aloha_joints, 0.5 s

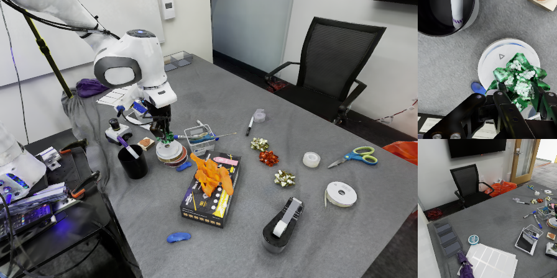R joints -33 13 12 -141 -4 153 27, 453 -165 117, 0 2 -100, 73 69 1, 32. Camera 255 -751 616, 41 63 -66, 81 -59 -5
[-0.572, 0.225, 0.202, -2.452, -0.073, 2.678, 0.474, 0.36]

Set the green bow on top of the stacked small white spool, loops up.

[-0.558, 0.237, 0.192, -2.441, -0.116, 2.683, 0.527, 0.00]
